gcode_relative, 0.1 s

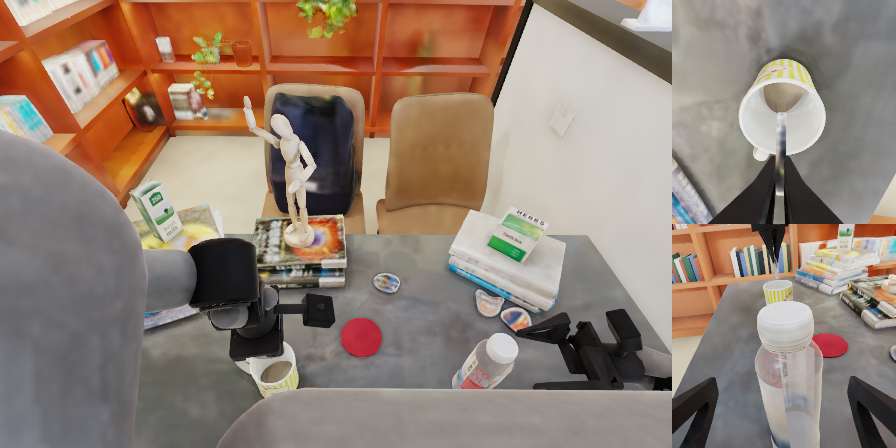R 272 -246 163, 9 99 -12, 99 -10 -7, 82. L 290 168 161, 2 -2 -100, -99 -14 -2, 5. Base. Camera 65 60 675, 69 0 -72, 1 -100 1

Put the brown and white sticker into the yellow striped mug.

T1 G91 G1 X-1.0 Y-5.0 Z-7.7 A0.4 B-1.7 C-1.0 S83.7
T2 G91 G1 X-3.5 Y-3.1 Z0.2 A-0.2 B0.2 C0.8 S0.8
